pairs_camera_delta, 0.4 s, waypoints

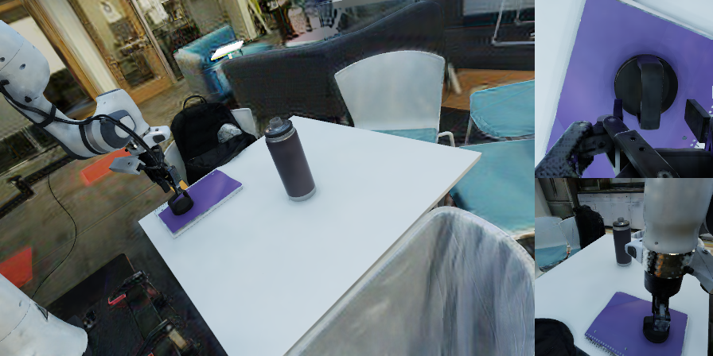R -303 41 1047, 34 78 52, -78 -7 62, 60. Camera 563, -34 -78 -52

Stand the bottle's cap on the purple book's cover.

position x=+101 y=-96 z=-37 rotation rx=+3.8 ry=+8.9 rz=+6.1
